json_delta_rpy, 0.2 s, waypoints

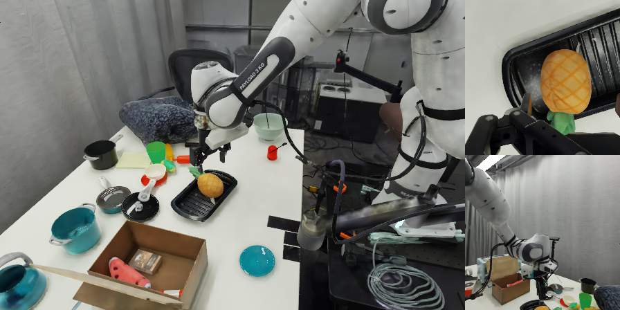R 596 16 126, -1 1 -100, 59 81 0, 87. Camera 352 686 686, 20 -79 -58, -97 -25 0

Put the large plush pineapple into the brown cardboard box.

{"arm": {"position": {"x": 5.3, "y": 1.5, "z": -1.9}, "rotation": {"roll": -0.3, "pitch": -0.2, "yaw": -0.2}}}
